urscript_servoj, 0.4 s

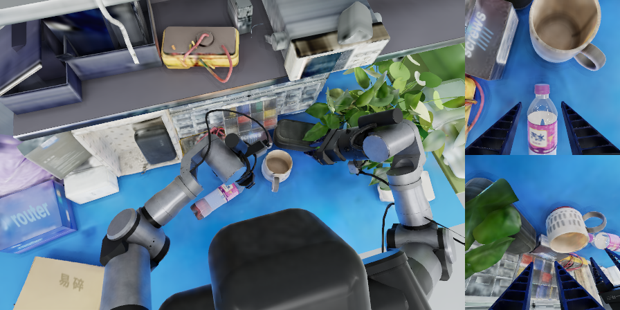R joints -14 -45 -17 -112 -66 92 64, 394 -309 167, 36 30 -88, -64 77 1, 32. L joints -65 15 -48 -79 51 81 94, 395 -99 93, 13 -34 -93, -94 -35 0, 58. Camera 88 27 1021, 38 -10 -92, -26 -97 0
servoj([-0.2408, -0.7940, -0.2966, -1.9530, -1.1507, 1.6008, 1.1096]) # right
rq_move(177) # right
servoj([-1.1276, 0.2580, -0.8425, -1.3858, 0.8955, 1.4129, 1.6464]) # left
rq_move(111) # left

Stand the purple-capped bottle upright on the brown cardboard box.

servoj([-1.1923, 0.2301, -0.9005, -1.2810, 0.9433, 1.3629, 1.6468]) # left
rq_move(110) # left
